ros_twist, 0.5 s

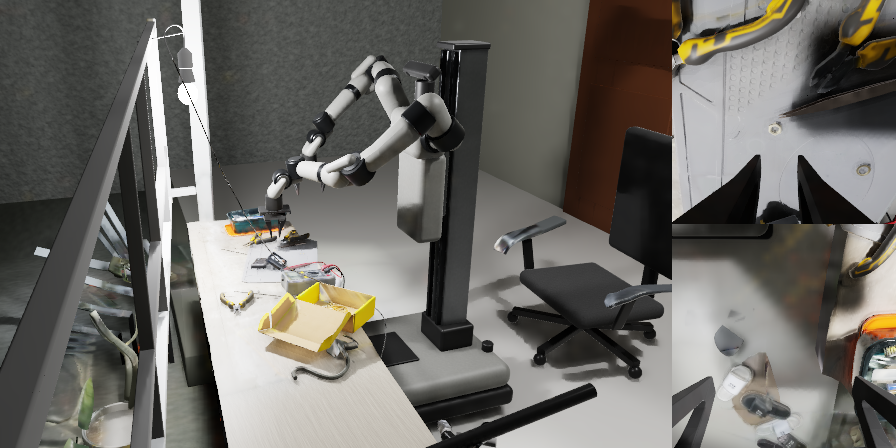R 242 -350 139, -1 2 -100, 100 -1 -1, 89. L 425 -174 58, 0 0 -100, -99 16 0, 23. Camera 939 1749 816, -33 -88 -34, -93 36 0

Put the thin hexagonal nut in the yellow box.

right_twist: {linear: {x: 0.000, y: 0.000, z: 0.000}, angular: {x: 0.00, y: 0.00, z: 0.00}}
right_gripper: {position: 0.089}
left_twist: {linear: {x: 0.005, y: 0.014, z: -0.011}, angular: {x: 0.00, y: 0.00, z: 0.00}}
left_gripper: {position: 0.024}
